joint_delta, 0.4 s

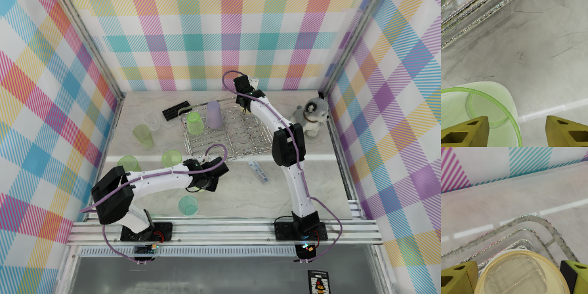R joints 24 138 126 -38 27 28, 593 -133 133, 70 -20 -68, -26 -97 2, 58. L joints -60 88 55 -44 -15 -41, 190 66 74, 33 -5 -94, -29 -96 -5, 39. Camera -161 -1 960, 50 1 -86, 0 -100 -1

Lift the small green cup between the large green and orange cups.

R500533475527501500460 L505511495517505501501
